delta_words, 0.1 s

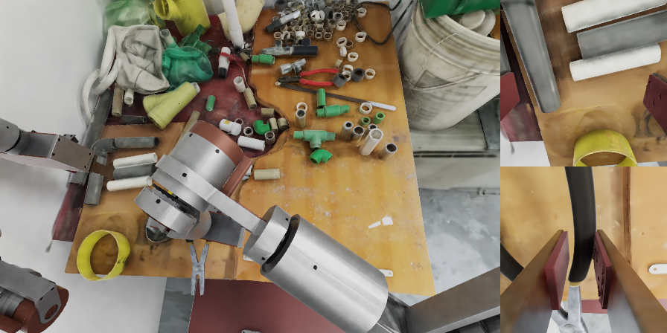R -161 531 58, -13 99 4, 97 14 -22, 16. L -452 483 193, 2 100 3, 99 -1 -16, 84. Camera 589, -14 93 35, 99 15 0

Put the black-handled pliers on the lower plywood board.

R left 2 down 11 tipaway 0 close 16 L right 0
